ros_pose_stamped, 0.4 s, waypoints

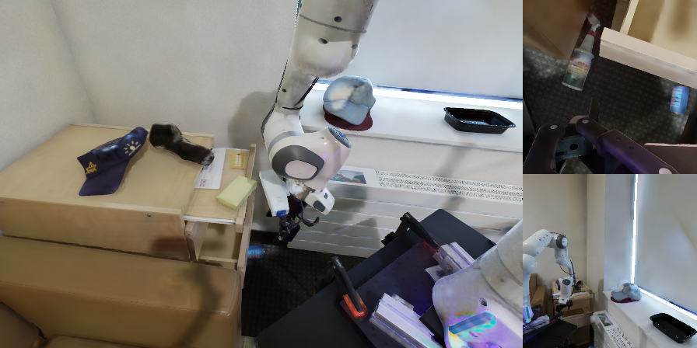R 429 95 -115, 18 30 -94, 94 -34 7, 89. Camera 61 409 485, 63 -45 -63, -53 -84 6
pose: {position: {x: 0.4289, y: 0.0947, z: -0.1153}, orientation: {x: -0.802, y: -0.569, z: -0.165, w: 0.073}}
gripper: {position: 0.0890}

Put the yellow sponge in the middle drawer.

pose: {position: {x: 0.4500, y: 0.1051, z: 0.0004}, orientation: {x: -0.649, y: -0.756, z: -0.077, w: 0.035}}
gripper: {position: 0.0887}
